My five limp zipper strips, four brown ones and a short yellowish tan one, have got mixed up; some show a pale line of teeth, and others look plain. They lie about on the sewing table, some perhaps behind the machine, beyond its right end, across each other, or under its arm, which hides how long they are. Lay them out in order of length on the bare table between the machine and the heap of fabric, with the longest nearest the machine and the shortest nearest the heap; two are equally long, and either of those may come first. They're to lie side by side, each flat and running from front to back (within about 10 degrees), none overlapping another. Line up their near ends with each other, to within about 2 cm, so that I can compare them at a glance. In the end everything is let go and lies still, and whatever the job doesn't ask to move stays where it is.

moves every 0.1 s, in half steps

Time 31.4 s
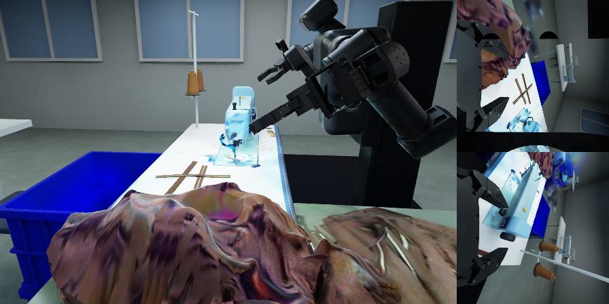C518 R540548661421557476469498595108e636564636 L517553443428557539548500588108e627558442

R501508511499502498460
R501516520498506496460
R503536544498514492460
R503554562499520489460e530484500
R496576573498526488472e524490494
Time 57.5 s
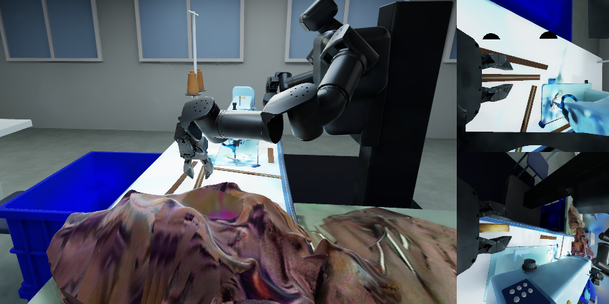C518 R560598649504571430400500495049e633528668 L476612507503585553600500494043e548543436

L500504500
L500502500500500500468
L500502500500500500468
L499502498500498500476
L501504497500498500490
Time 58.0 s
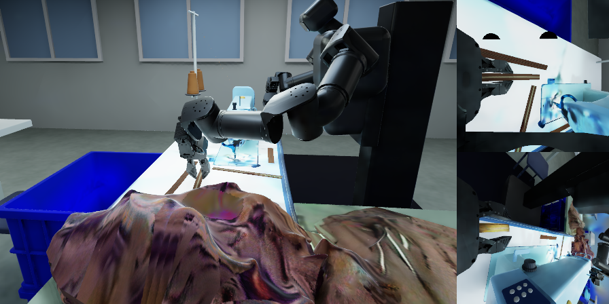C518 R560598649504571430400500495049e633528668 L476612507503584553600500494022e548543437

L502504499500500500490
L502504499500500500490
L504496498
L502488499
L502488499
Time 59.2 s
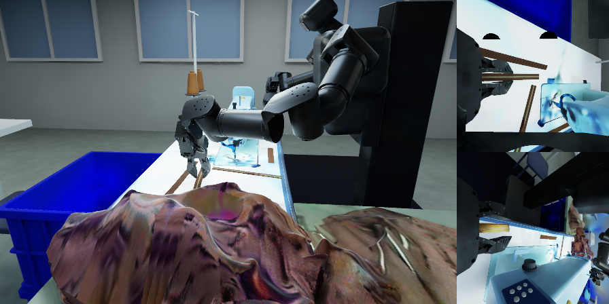C518 R560598649504571430400500495049e633528668 L476611507503585553600500495022e549542436

hold
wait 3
L504498500500494500490
L508498498500488500490
L521502498500474500490
L531504499502462499490
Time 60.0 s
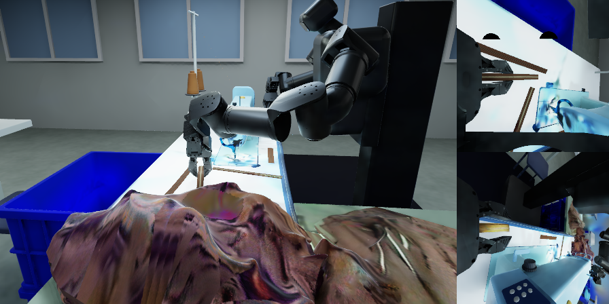C518 R560598649504571430400500495049e633528668 L478610507494584554599501510022e554541431

L546504498502450499490
L552504495502442499490
L556502495502446499490
L549502494503450501490
L545502494503452501490e570536495
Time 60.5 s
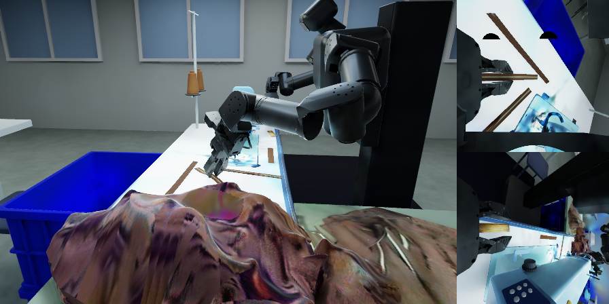C518 R560598649504571430400500495049e633528668 L488609506467582546581500558022e570542424

L544504493502452499490e574556511
L540502495503450501490
L532502492501448502490
L527502495502446499490
L520502496502442499490
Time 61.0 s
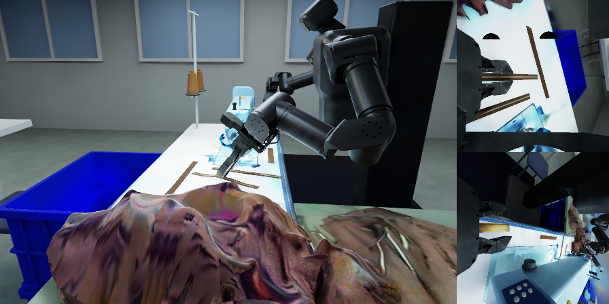C518 R560598649504571430400500495049e633528668 L495610504448582525543501590022e587561434

L512500496502444499490
L512502501502450499490e541554573
L507502501502464499490e527530547
L510506506502480499490
L505502502500490500514
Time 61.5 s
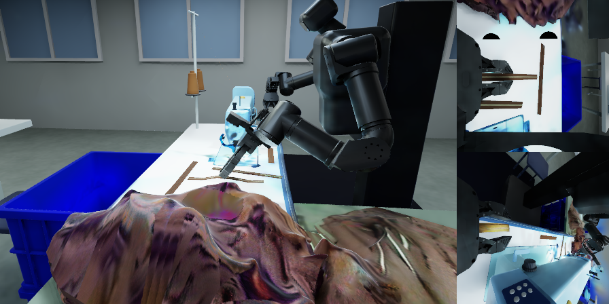C518 R560598649504571430400500495049e633528668 L496609503442581506510500599023e596573449

L506500503501498497514
L503500501500500500511
L499502498498500501505
hold
hold
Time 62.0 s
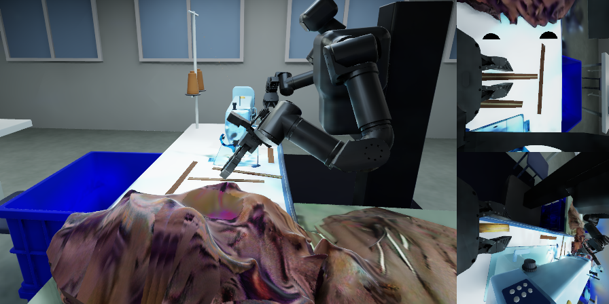C518 R560598649504571430400500495049e633528668 L497609503442581506510500599034e596573449

hold
hold
L500488500500500500509
L500474500500500500509
L504452503501502502507
L510438506501504502500
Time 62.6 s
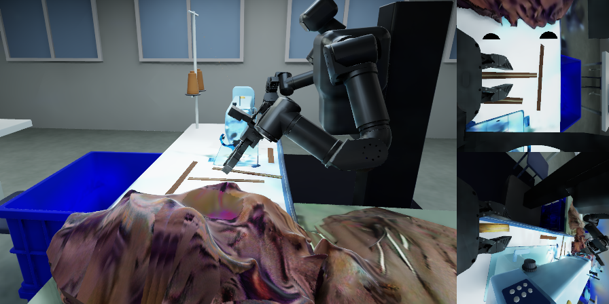C518 R560598649504571430400500495049e633528668 L499603504443582507511499599043e594573448

L535454524501514502500
L563474541500524500500e509472457
L582496556499528494500e507470453
L586506563496528493500
L565508549497520495500
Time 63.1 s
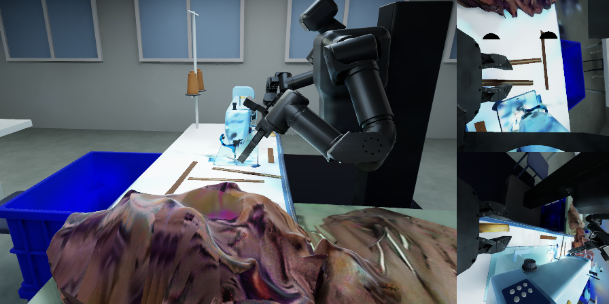C518 R560598649504571430400500495049e633528668 L515599516448584517531499595043e593569442

L540506533497512495500e487488484
L516504514e484486483
L505500504
hold
hold
L495510503
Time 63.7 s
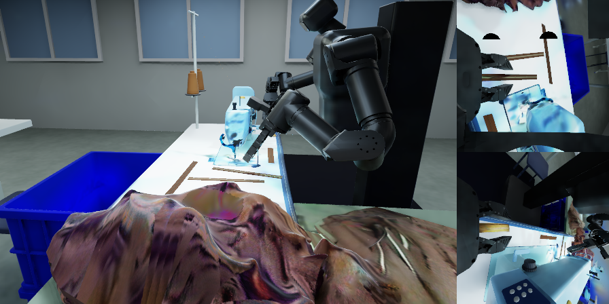C518 R560598649504571430400500495049e633528668 L518600519450585518534500594043e592567441

L491522505
L488540507
L484554508e506506508
L492548506e507500501
L501534502
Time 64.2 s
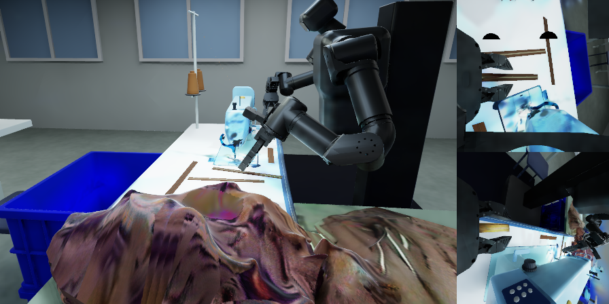C518 R560598649504571430400500495049e633528668 L514609520450584518534500594043e593569442

L503522501
L502516499
L503510501
L503508501
L503506501
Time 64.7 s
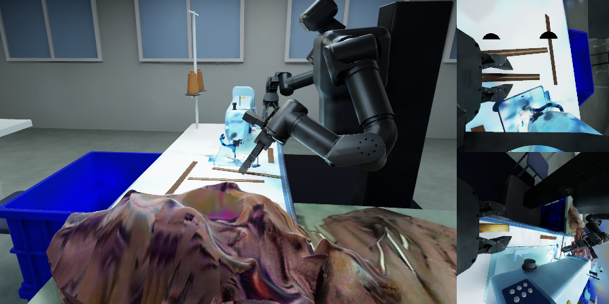C518 R560598649504571430400500495049e633528668 L515612520450585518534500594043e594569442

L502504499
L502502499500500500467
L502502499500500500467
L501504497500500500476
L503506496499500498488
